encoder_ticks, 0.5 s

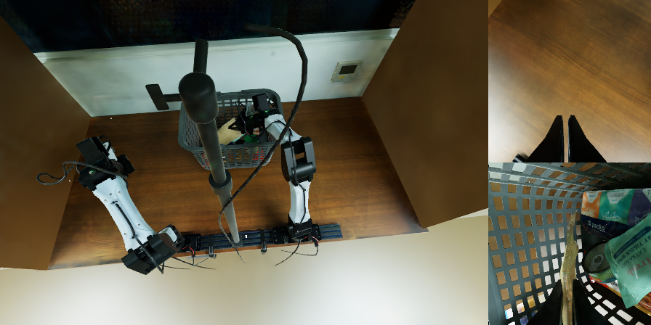R joints 13 118 96 -32 -47 44, 465 -12 190, 22 81 -54, -11 -52 -84, 8. L joints 31 66 81 -71 -1 -1, 224 396 302, 47 31 -83, 54 -84 0, 5. Camera -164 -29 1014, 47 -3 -88, -8 -100 -1
2198,3390,3140,1688,1508,2549,8,2406,2796,2970,1236,2033,2040,5

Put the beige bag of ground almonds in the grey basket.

2198,3391,3139,1694,1521,2548,0,2406,2796,2970,1236,2033,2040,4
